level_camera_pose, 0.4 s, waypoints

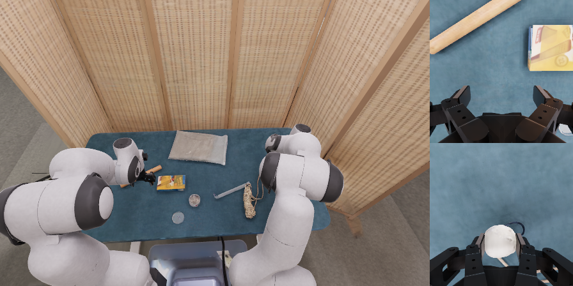R 411 1024 675, 0 100 0, -28 0 -96, 40. L -345 988 544, 0 100 0, 100 0 6, 85. Camera 1098, 2 77 64, 100 -2 0
R603756419500600500472500404040 L414747386500600500600500506085

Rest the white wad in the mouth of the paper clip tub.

R591750415500600499475500403000
